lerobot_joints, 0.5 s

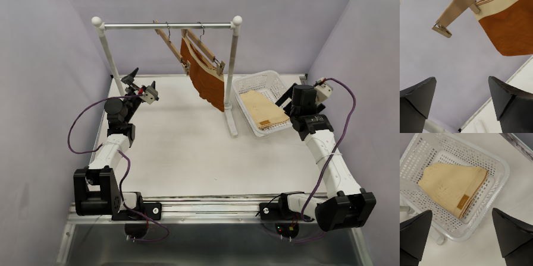R joints 6 68 67 -33 27 38, 352 -324 266, 77 -37 -51, -57 -77 -29, 86. L joints 1 76 46 47 29 37, 431 250 352, 84 -48 25, -19 -70 -69, 72. Camera -169 39 971, 50 1 -87, 0 -100 -1
{"right_j1.pos": 6.4, "right_j2.pos": 68.3, "right_j3.pos": 66.6, "right_j4.pos": -32.8, "right_j5.pos": 27.2, "right_j6.pos": 37.8, "right_grip.pos": 100, "left_j1.pos": 0.7, "left_j2.pos": 75.7, "left_j3.pos": 45.9, "left_j4.pos": 46.8, "left_j5.pos": 29.4, "left_j6.pos": 37.3, "left_grip.pos": 84}

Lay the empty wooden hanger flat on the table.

{"right_j1.pos": 6.4, "right_j2.pos": 68.3, "right_j3.pos": 66.6, "right_j4.pos": -32.8, "right_j5.pos": 27.2, "right_j6.pos": 37.8, "right_grip.pos": 100, "left_j1.pos": 3.2, "left_j2.pos": 89.6, "left_j3.pos": 76.7, "left_j4.pos": 18.0, "left_j5.pos": 61.7, "left_j6.pos": 80.8, "left_grip.pos": 83}
